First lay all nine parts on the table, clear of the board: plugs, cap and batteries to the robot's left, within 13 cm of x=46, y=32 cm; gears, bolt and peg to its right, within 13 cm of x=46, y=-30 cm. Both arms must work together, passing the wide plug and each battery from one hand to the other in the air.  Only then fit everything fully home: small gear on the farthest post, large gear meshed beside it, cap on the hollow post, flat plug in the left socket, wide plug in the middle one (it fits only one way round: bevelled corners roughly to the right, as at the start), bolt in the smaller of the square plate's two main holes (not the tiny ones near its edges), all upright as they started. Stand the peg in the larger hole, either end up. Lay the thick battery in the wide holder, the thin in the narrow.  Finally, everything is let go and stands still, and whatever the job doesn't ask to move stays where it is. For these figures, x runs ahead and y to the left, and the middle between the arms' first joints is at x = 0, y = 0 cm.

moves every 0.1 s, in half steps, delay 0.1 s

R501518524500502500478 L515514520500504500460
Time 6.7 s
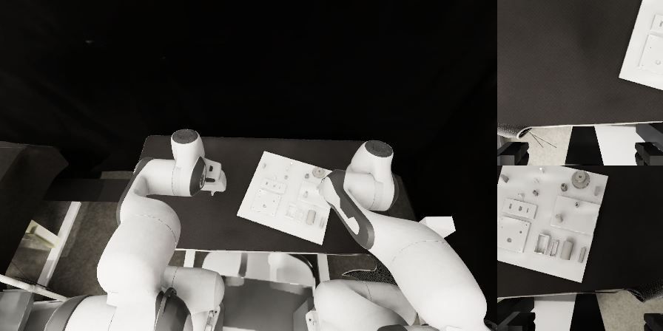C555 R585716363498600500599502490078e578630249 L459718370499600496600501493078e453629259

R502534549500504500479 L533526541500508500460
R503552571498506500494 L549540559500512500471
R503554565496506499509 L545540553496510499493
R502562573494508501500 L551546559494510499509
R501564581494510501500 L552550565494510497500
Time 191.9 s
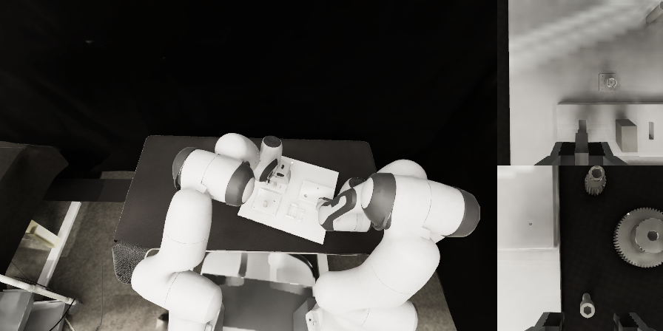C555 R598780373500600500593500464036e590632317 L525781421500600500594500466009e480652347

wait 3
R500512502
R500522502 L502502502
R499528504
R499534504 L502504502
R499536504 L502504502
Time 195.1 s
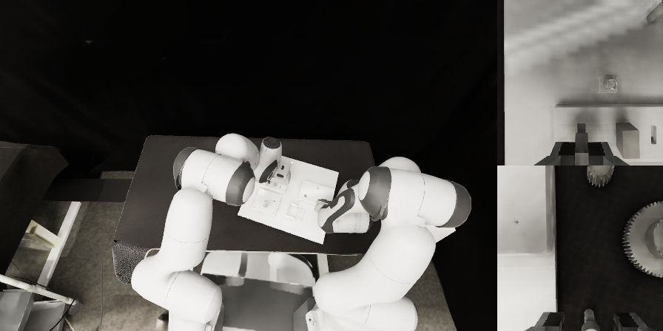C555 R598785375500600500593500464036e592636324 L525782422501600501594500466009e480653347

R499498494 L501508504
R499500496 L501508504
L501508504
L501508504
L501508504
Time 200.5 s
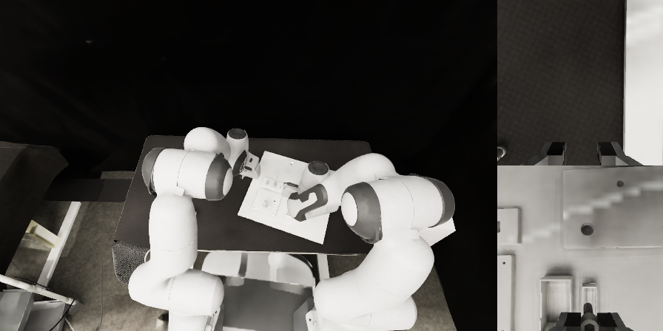C555 R559771387500600502594501465011e578631317 L488774424499600499594500467023e465643343

R420504538 L424488492
R412508543 L416490493
R426508537 L432490493
R424514536496498499490 L430494493
R429518535 L436496493
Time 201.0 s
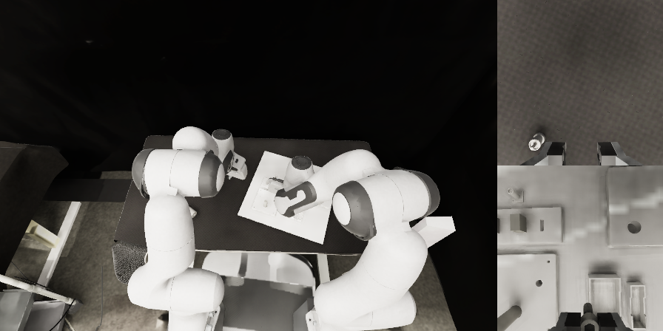C555 R545771392499600502593502465011e574634321 L474775424499600498594500467023e460643343

R433520535 L438498494
R437518532 L444498495
R448516529 L454498496
R465518523 L468504496
R479520519 L480510497
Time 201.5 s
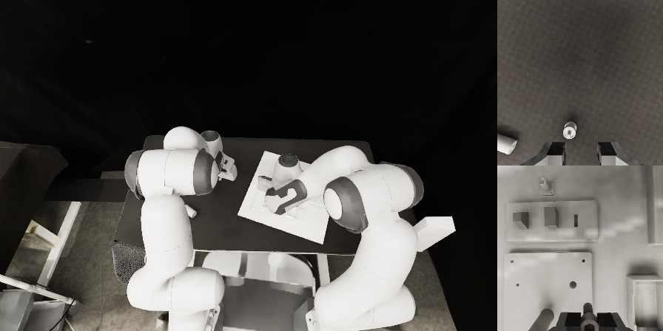C555 R535774395498600501594502465011e571638327 L464777423500600499594500467023e456643343

R490520515 L490514499
R496520514 L492518501
R496518514 L494520503
R494518513 L491524505
R492516515 L489524507
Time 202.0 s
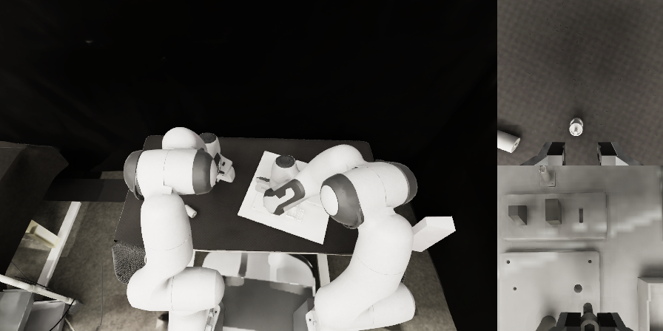C555 R535778396499600499594501465011e570640330 L463779422500600499594500467023e456644344

R492512515 L491518507
R492508515 L493512507
R492502515 L495506509
R494500515 L497504510
R494498515 L497502510
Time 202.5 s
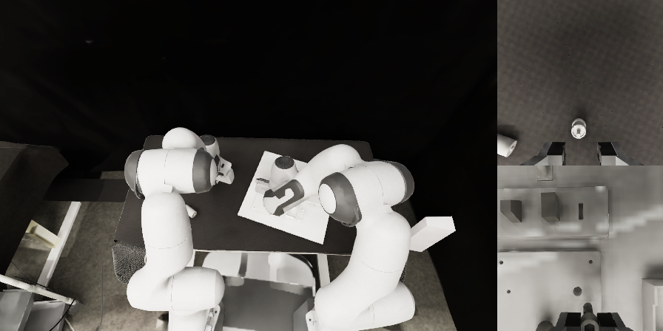C555 R535780396499600499594500465011e570641331 L462781422500600499594500467023e455645345

R494500513 L497502510
R495502509 L497504508
R497502504 L499504508
L501504506
L501502504
